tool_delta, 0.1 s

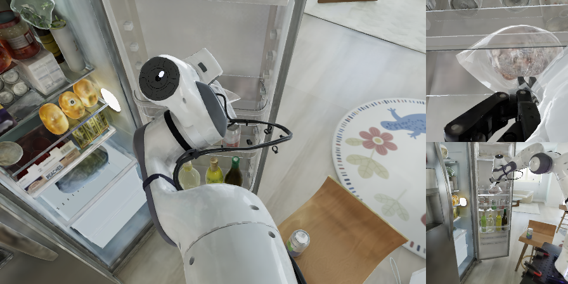R -44 511 577, 13 70 70, -98 -1 19, 9. Camera 1710, 0 79 61, 100 0 0

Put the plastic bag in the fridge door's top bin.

R504499504501501500491
